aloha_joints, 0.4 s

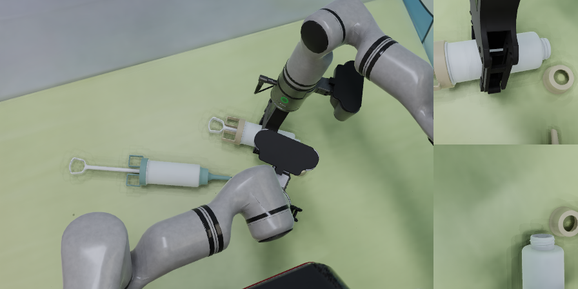R joints 53 98 -118 -42 77 75 143, 368 -154 36, -8 26 -96, -79 57 22, 55. L joints -80 -126 147 65 -55 -63 -45, 239 -126 28, 11 -22 -97, -74 -67 7, 23. Camera 125 43 1007, 26 -11 -96, -39 -92 0
[-1.393, -2.198, 2.573, 1.128, -0.966, -1.094, -0.787, 0.37, 0.930, 1.719, -2.062, -0.738, 1.339, 1.309, 2.489, 0.89]

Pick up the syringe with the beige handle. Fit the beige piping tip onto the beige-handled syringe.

[-1.446, -2.199, 2.640, 1.074, -1.035, -1.017, -0.802, 0.28, 0.931, 1.739, -2.067, -0.713, 1.330, 1.280, 2.480, 0.89]
